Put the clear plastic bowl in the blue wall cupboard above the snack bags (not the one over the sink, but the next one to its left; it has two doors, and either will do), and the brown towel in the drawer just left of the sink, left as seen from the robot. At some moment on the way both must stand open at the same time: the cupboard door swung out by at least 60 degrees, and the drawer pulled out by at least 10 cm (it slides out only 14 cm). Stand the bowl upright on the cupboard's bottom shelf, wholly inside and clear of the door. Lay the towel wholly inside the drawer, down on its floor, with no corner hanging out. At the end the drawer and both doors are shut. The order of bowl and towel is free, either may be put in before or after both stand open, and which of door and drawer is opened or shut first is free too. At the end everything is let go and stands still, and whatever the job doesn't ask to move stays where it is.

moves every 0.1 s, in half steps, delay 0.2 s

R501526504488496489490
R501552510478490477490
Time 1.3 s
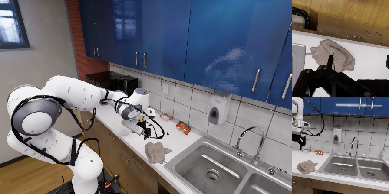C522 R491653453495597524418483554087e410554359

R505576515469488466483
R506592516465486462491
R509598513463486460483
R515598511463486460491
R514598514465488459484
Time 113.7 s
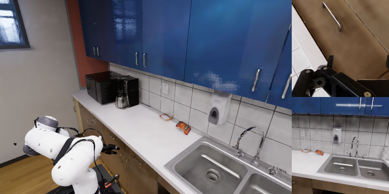C522 R443737514592537512461584537087e356630425

hold
hold
hold
hold
hold
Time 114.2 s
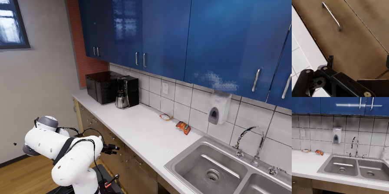C522 R443737514592537513461584537087e356630425

hold
hold
hold
hold
hold
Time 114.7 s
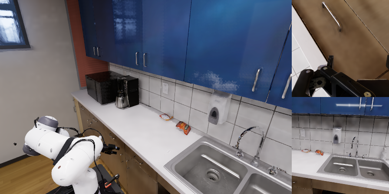C522 R443737514592537513461584537087e356630425

done
